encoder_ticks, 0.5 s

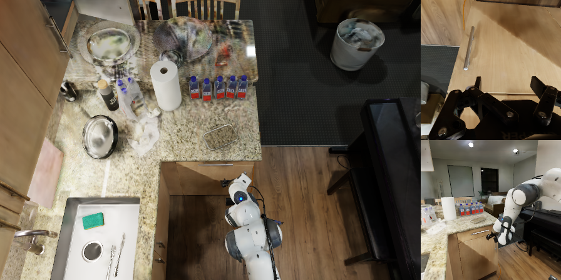R joints 18 58 -14 -103 -18 197 32, 728 94 -154, 57 2 -82, -3 100 0, 84. Camera 105 257 1585, 46 -2 -89, -4 -100 1
2253,2712,1885,872,1849,4293,2415,84

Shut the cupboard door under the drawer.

done
